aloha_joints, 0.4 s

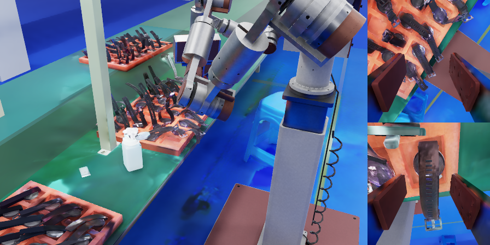R joints 138 -80 -118 -75 33 122 36, 432 -251 72, -14 -2 -99, -14 -99 4, 45. L joints -123 -106 156 -106 -23 117 -24, 397 11 218, 13 -20 -97, -83 -55 0, 44. Camera -66 1113 701, 36 -79 -49, -91 -42 0
[-2.139, -1.846, 2.715, -1.844, -0.405, 2.036, -0.423, 0.52, 2.413, -1.397, -2.066, -1.315, 0.578, 2.136, 0.633, 0.54]

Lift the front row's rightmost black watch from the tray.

[-2.139, -1.846, 2.715, -1.844, -0.405, 2.036, -0.423, 0.53, 2.396, -1.393, -2.075, -1.307, 0.573, 2.109, 0.626, 0.13]
